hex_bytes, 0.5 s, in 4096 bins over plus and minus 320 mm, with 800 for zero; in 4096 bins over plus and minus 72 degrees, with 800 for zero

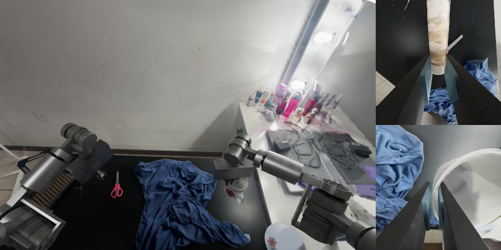R 184 731 364, 0 100 0, 100 0 8, 7. L -360 701 377, 1 100 1, 50 -1 87, 16. Base. Camera 821, 1 72 69, 100 -1 0

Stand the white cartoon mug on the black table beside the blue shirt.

7FD7F387E80D803801FFF800800800800800800FFF800800800
